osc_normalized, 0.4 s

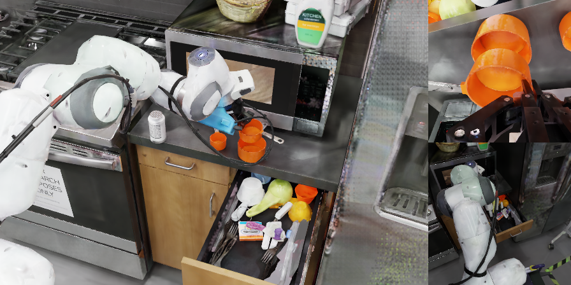R 812 -111 112, 45 -14 -88, 18 98 -7, 5. Camera -221 -540 981, 68 34 -65, 45 -89 0

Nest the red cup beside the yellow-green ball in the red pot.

[-0.002, 0.000, -0.009, 0.000, 0.000, 0.000, 1.00]
